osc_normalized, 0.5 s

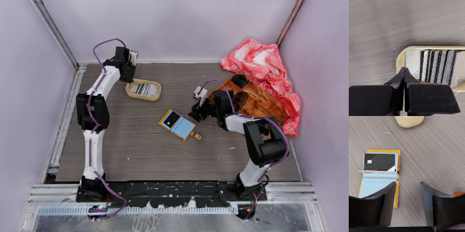R 376 -107 73, 50 76 -41, 84 -55 0, 50. L 564 218 74, 55 -6 -83, -24 -97 -8, 0. Camera -158 -29 966, 49 1 -87, -1 -100 -2

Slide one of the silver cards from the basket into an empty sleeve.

[0.356, 0.224, 0.014, 0.022, -0.001, 0.185, -0.12, 0.012, 0.024, -0.064, 0.104, -0.044, 0.012, 0.99]
